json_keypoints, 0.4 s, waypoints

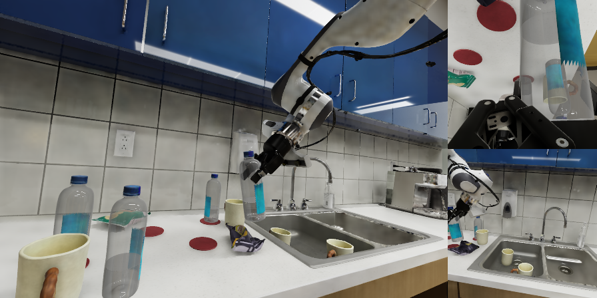R 500 149 224, 5 67 -74, -100 7 -1, 67. Camera 32 441 271, 91 -40 6, -40 -91 8
{"arm": {"points": [493.8, 68.5, 313.1, 543.0, 145.9, 224.4, 456.5, 151.8, 223.9]}}

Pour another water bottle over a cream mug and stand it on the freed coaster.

{"arm": {"points": [552.4, -48.5, 312.3, 585.2, 18.8, 215.6, 538.8, 25.3, 215.7]}}
